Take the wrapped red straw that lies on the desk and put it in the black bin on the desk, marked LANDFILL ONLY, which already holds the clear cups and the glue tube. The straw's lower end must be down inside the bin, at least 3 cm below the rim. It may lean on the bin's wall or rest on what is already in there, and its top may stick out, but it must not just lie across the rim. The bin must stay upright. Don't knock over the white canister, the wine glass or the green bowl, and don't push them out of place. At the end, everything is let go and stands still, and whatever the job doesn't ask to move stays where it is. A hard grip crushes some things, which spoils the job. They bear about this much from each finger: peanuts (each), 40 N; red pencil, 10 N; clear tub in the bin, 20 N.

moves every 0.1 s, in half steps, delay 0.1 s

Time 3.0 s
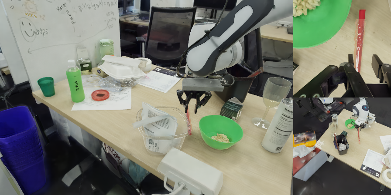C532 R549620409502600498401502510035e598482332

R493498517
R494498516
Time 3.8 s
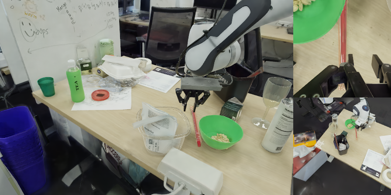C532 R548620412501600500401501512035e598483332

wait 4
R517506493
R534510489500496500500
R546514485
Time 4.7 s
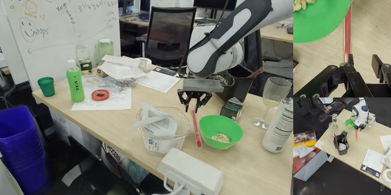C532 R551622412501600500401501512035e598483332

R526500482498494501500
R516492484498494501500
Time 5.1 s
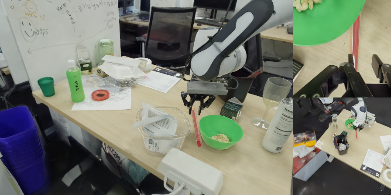C532 R554624411501600500401501512035e599483333

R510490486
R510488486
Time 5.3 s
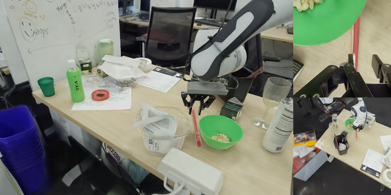C532 R554624411501600500401501511035e599483333

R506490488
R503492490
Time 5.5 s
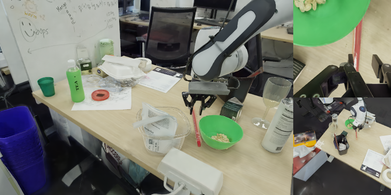C532 R555623411501600500401501510035e599482332

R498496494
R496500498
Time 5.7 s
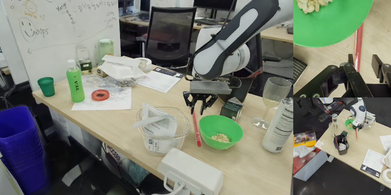C532 R556622410501600500400501510035e600481332

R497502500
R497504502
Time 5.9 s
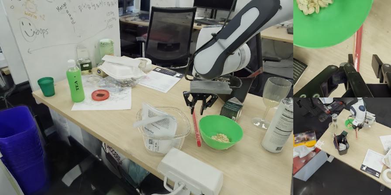C532 R555622409501600500400501510035e600481332

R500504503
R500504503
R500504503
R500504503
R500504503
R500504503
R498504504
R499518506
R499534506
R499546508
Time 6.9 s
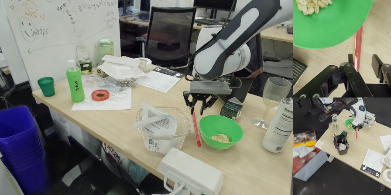C532 R555623409501600500400501510035e600481332

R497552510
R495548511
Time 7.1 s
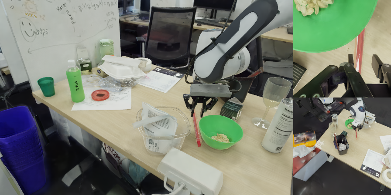C532 R556626409501600500400501510035e600483333

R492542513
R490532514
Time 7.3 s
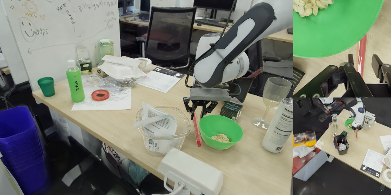C532 R556629408501600500400501510035e599485334

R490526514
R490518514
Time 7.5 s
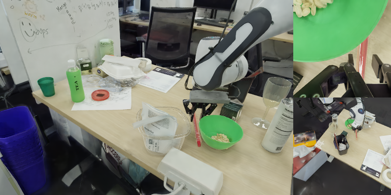C532 R556632408501600500400501510035e598486335

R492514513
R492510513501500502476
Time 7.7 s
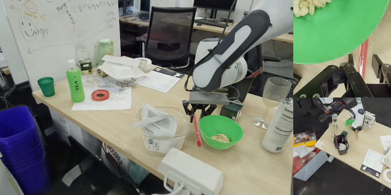C532 R556633409501600500400501510035e598487335

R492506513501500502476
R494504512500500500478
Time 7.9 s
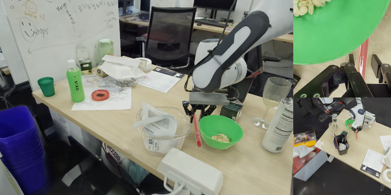C532 R556633409501600500400501510028e598488335

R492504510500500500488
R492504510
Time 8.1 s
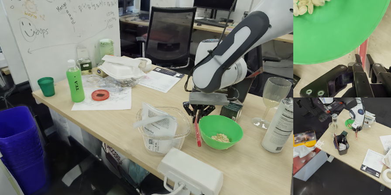C532 R556633409501600500400501510012e598488335

R496504508
R496504505
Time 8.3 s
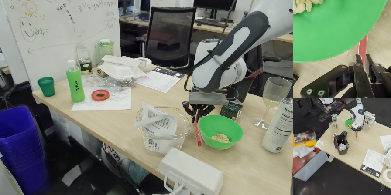C532 R555633410500600500400500510011e598488336

R498504501
hold
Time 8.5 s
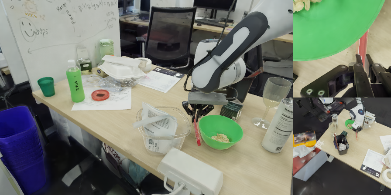C532 R555633410500600501400500510011e598488336

hold
hold
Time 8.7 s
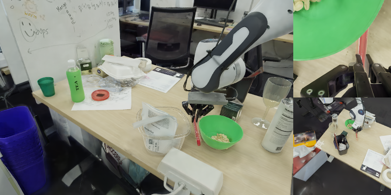C532 R555633410500600500400500510011e598489336

hold
hold
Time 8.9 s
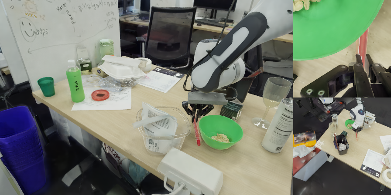C532 R555634410501600500400501510011e598489336

hold
R488486504
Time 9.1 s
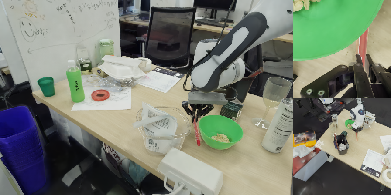C532 R555634410501600500400501510011e598489336

R474470508
R462428512
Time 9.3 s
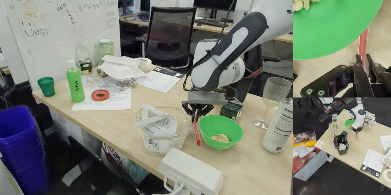C532 R554633411501600500400501509011e598489336

R456390511
R466364507
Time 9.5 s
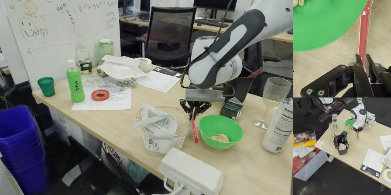C532 R552630412500600500400500509011e597488335

R477348499
R494368492
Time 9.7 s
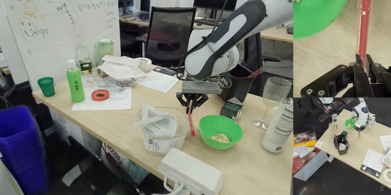C532 R548622414500600500400500508011e598485334

R505396487
R512434482499506498500
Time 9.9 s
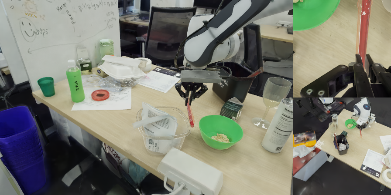C532 R546613415500600500400500507011e599481331

R515464480499506498500
R515480480499506498500
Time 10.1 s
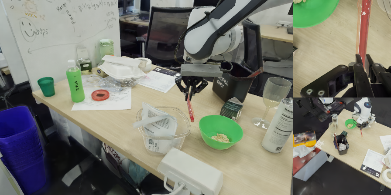C532 R546608415499600500400499508011e599479330

R517484479499506498500
R515482480499506498500
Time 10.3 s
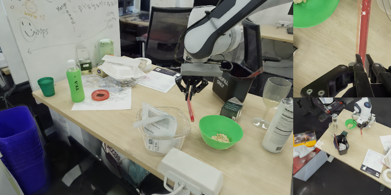C532 R546609415500600500400500508011e599479330

R515482480
R515482482
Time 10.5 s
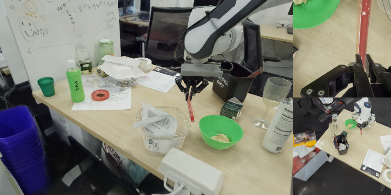C532 R546609415500600500400500508011e600479330

R511484485
R508488490
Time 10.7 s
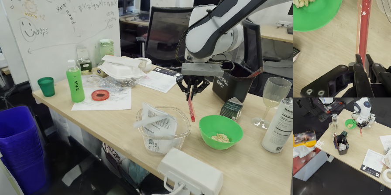C532 R547607414500600500400500510011e600477329

R504494495
hold
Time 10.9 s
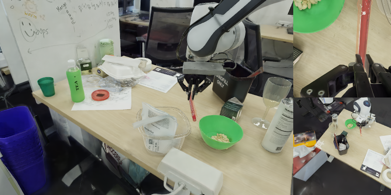C532 R547606413500600500401500510011e600476328

hold
R500504503
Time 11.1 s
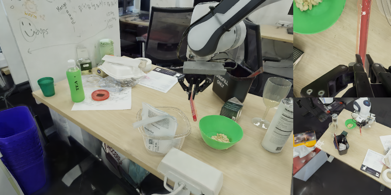C532 R548606412500600500401500510011e600476328

R498504504
R498504504
R498504504
R498504504
R498504504
R498504504
R498504504
R497476507
R497450507500498500500
R506412515500496500500
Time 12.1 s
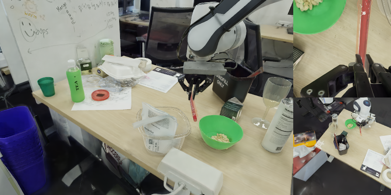C532 R548605413500600500401500510011e601475328

R512382521
R537366545500490500500
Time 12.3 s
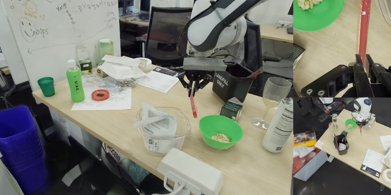C532 R548600414500600500401500510011e601474327

R556364566500486500500
R580394593500484500500
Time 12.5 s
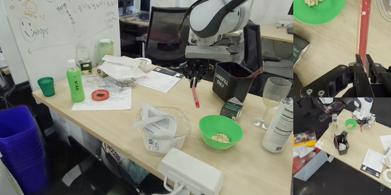C532 R549591417500600500400500509011e603471325

R596426613500484500500
R603464626499482498500
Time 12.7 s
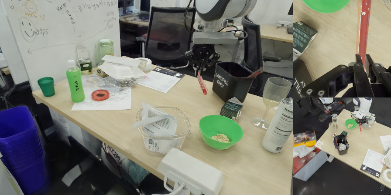C532 R556582423500600501400500506011e607469325

R603488633497480500500
R598498639504480499500
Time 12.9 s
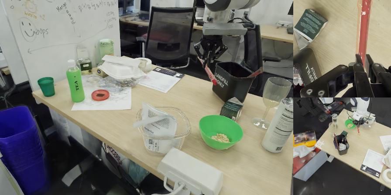C532 R565578432501600500400501502011e610470328

R594498644511480502500
R592482645521480502500
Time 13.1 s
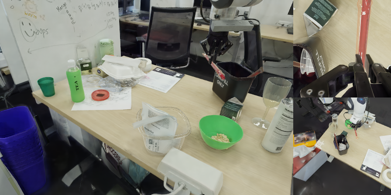C532 R573577441501600502400501498011e612474333

R593466643529480504500
R596452643539480504500
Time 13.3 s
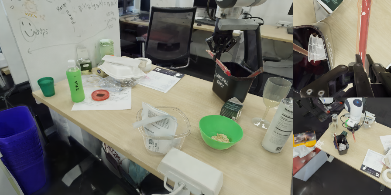C532 R581576451500600506400500494011e614476336

R598446639545482505500
R598456626548482506500
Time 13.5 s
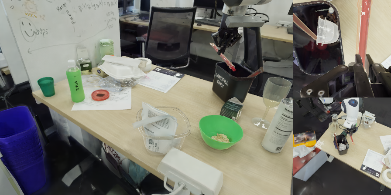C532 R588573461498599515400500490011e617477338

R596466616548484506500
R580504586543486506500
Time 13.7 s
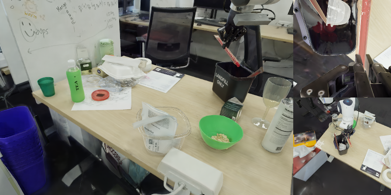C532 R596568470497596527401500487011e621477339

R562538561539488507500
R535566532535490508500
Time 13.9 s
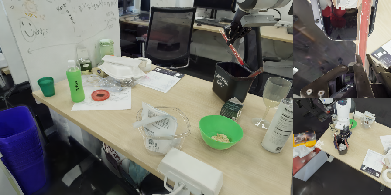C532 R604569479494592539401501484011e624478340

R514580510532492507500
R502580496526494506500
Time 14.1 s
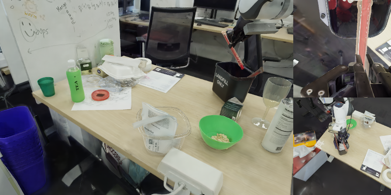C532 R606573480493589545401501483011e625479341

R496574488523494506500
R496562488518494505500
